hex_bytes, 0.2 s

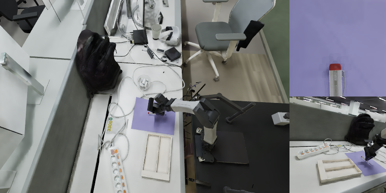R 103 1126 426, -48 87 9, 16 -2 99, 10. Camera 1155, 0 89 45, 100 0 0

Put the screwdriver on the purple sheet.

8078007FD7F47FF7FAFFF
